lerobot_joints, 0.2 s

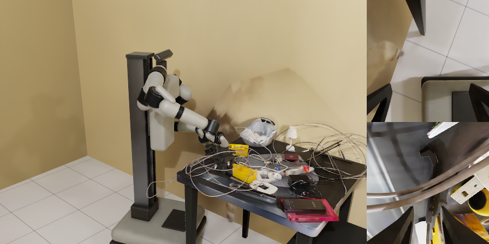R joints -63 65 -73 -92 -38 -34 -45, 474 -276 26, 16 6 -99, 46 88 13, 31. L joints 49 18 2 -144 3 67 0, 311 201 -184, 43 0 -90, 0 -100 0, 89. Torso joints 477. Base. Camera 809 -1817 844, -32 88 -34, 94 34 0
{"right_j1.pos": -63.1, "right_j2.pos": 64.7, "right_j3.pos": -72.7, "right_j4.pos": -92.5, "right_j5.pos": -37.9, "right_j6.pos": -33.7, "right_j7.pos": -45.4, "right_grip.pos": 35, "left_j1.pos": 48.6, "left_j2.pos": 17.8, "left_j3.pos": 2.3, "left_j4.pos": -144.0, "left_j5.pos": 2.6, "left_j6.pos": 66.7, "left_j7.pos": -0.3, "left_grip.pos": 99, "t1.pos": 477.5, "forward.pos": 0.0, "left.pos": 0.0, "turn_left.pos": 0.0}

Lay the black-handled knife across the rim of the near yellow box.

{"right_j1.pos": -62.4, "right_j2.pos": 64.0, "right_j3.pos": -72.5, "right_j4.pos": -91.8, "right_j5.pos": -38.5, "right_j6.pos": -33.5, "right_j7.pos": -45.0, "right_grip.pos": 35, "left_j1.pos": 48.6, "left_j2.pos": 17.8, "left_j3.pos": 2.3, "left_j4.pos": -144.0, "left_j5.pos": 2.6, "left_j6.pos": 66.7, "left_j7.pos": -0.3, "left_grip.pos": 99, "t1.pos": 477.5, "forward.pos": -0.1, "left.pos": -0.2, "turn_left.pos": 0.0}
